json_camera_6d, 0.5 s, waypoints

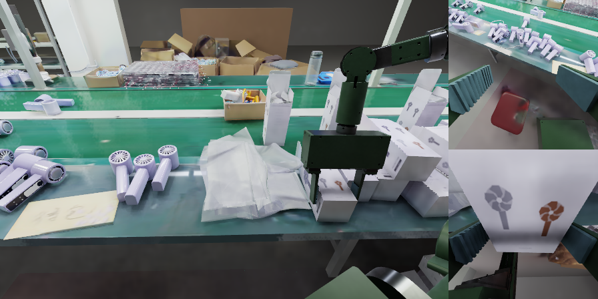R 247 108 484, 0 95 33, 100 1 -4, 83. L -574 92 110, -33 13 93, 89 -29 35, 86. Base. Head -27 34. Camera 420, 0 -83 -56
{"right": {"position": [0.247, 0.108, 0.484], "rotation": [0.037, -0.326, 0.945, 0.999, 0.011, -0.036], "gripper": 0.083}, "left": {"position": [-0.574, 0.092, 0.110], "rotation": [-0.322, -0.946, 0.020, 0.887, -0.294, 0.355], "gripper": 0.086}, "base": [0.000, 0.000, 0.000], "head": [-0.464, 0.598]}

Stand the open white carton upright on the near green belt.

{"right": {"position": [0.242, 0.093, 0.504], "rotation": [0.032, -0.330, 0.943, 0.999, 0.010, -0.030], "gripper": 0.080}, "left": {"position": [-0.574, 0.092, 0.110], "rotation": [-0.319, -0.947, 0.020, 0.888, -0.292, 0.356], "gripper": 0.086}, "base": [0.000, 0.000, 0.000], "head": [-0.463, 0.598]}
